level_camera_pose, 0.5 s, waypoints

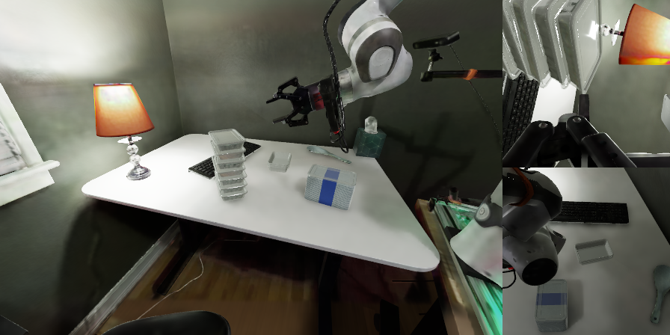R 64 111 605, -91 35 21, -37 -93 -5, 61. Camera 414, 0 45 89, 100 0 0
R516528401409535521463407495061

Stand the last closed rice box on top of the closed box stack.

done
